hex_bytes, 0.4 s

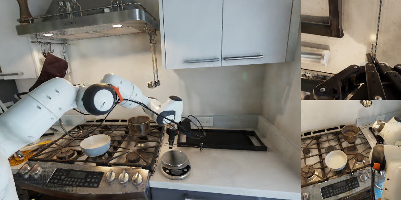R 83 555 937, -9 97 25, -19 23 -96, 3. Camera 587, -2 25 97, 100 8 0

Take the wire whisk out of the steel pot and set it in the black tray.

80480281C7EE8047F28C4
